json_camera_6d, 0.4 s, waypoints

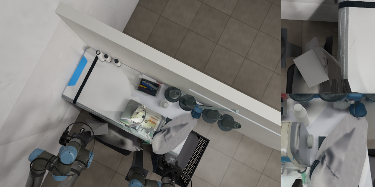R 192 420 1024, 23 -38 90, 88 47 -3, 88. L -410 269 1096, -15 -17 97, 43 -90 -10, 8. Camera 1615, 0 -4 -100
{"right": {"position": [0.192, 0.420, 1.024], "rotation": [0.410, -0.797, -0.444, 0.882, 0.470, -0.028], "gripper": 0.088}, "left": {"position": [-0.410, 0.269, 1.096], "rotation": [-0.892, -0.401, -0.207, 0.426, -0.899, -0.096], "gripper": 0.008}}

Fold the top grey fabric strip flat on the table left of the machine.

{"right": {"position": [0.192, 0.420, 1.024], "rotation": [0.410, -0.797, -0.444, 0.882, 0.470, -0.028], "gripper": 0.088}, "left": {"position": [-0.371, 0.165, 1.073], "rotation": [-0.892, -0.402, -0.207, 0.428, -0.899, -0.095], "gripper": 0.000}}
